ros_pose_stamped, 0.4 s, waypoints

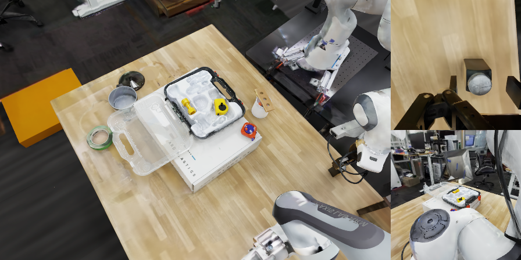R 356 374 79, -1 -2 -100, -94 34 0, 65. Camera 1001 268 1027, -30 -34 -89, -75 66 0
pose: {position: {x: 0.3565, y: 0.3737, z: 0.0788}, orientation: {x: 0.575, y: -0.818, z: 0.005, w: 0.008}}
gripper: {position: 0.0648}

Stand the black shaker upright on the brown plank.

pose: {position: {x: 0.3599, y: 0.3802, z: 0.0422}, orientation: {x: 0.572, y: -0.820, z: -0.003, w: 0.000}}
gripper: {position: 0.0573}
